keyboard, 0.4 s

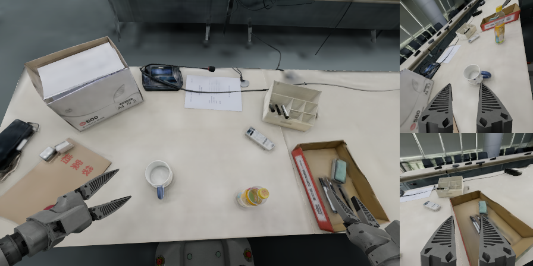R 526 620 52, 16 57 80, 96 10 -26, 79. L -228 590 82, 49 65 58, 41 42 -81, 85. Camera 760, 4 91 42, 100 -5 0

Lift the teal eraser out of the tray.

R> d33 f21 w14 k5 e4 l1 x1 L> d49 r20 w14 i7 e9 j1 x4
